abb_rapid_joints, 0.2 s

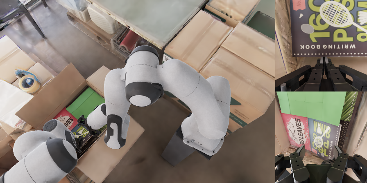R joints 26 47 11 -131 5 208 68, 464 58 361, 36 36 -86, -92 0 -39, 62. L joints -8 45 -7 -126 7 157 -65, 432 162 289, -23 2 -97, 0 -100 -2, 1. Camera 36 121 1557, 27 -32 -91, -77 -63 0
T_ROB_R: MoveAbsJ [26.0,46.6,11.5,-131.4,4.5,207.6,67.8], vmax, fine, tool0;
T_ROB_R: g_MoveTo 61.9;
T_ROB_L: MoveAbsJ [-8.5,45.1,-7.1,-125.5,6.5,157.2,-65.4], vmax, fine, tool0;
T_ROB_L: g_MoveTo 1.1;

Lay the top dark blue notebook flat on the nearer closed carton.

T_ROB_R: g_MoveTo 62.0;
T_ROB_L: MoveAbsJ [-7.8,43.6,-7.4,-125.1,6.2,156.2,-64.6], vmax, fine, tool0;
T_ROB_L: g_MoveTo 0.0;
